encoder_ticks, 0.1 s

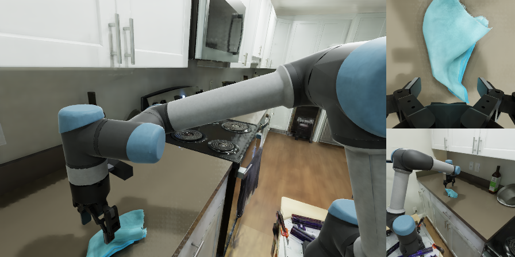R joints -163 -65 86 -111 -90 114, 583 314 80, 0 0 -100, -99 12 0, 85. Camera 253 539 480, 37 -86 -34, -91 -42 7
189,1314,3021,784,1024,3341,85

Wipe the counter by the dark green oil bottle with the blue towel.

185,1323,3040,756,1024,3361,85
